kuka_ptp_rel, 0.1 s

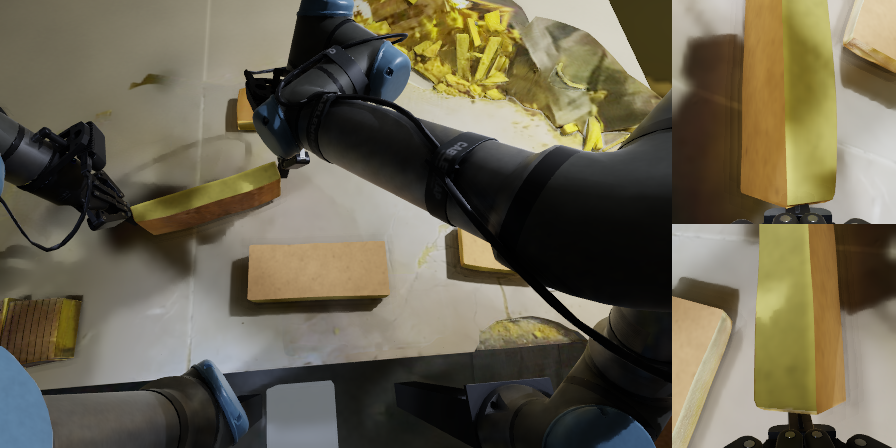R joints -51 -121 -88 -68 118 -69, 494 76 98, -38 32 -87, 91 32 -28, 0. L joints -57 -93 -120 -76 75 103, 408 343 111, -14 -41 -90, -91 -31 28, 0. Camera 133 20 744, 35 -6 -93, -8 -100 3

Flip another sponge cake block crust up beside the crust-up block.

R: PTP_REL {A1 -2.37, A2 0.79, A3 -1.09, A4 -2.26, A5 0.82, A6 -0.06}
R: GRIP(0.3)
L: PTP_REL {A1 -3.93, A2 -3.22, A3 3.63, A4 -2.67, A5 -0.16, A6 -1.48}
L: GRIP(0.0)
